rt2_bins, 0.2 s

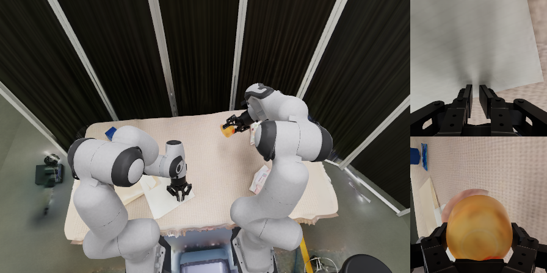R 534 -215 170, -1 74 -67, 0 -67 -74, 63. L 236 75 23, -48 3 -88, 0 -100 -3, 12. Camera -193 -41 1203, 56 -3 -83, -10 -99 -3

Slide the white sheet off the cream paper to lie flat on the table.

0 128 128 128 128 128 128 184 134 109 128 128 124 129 219
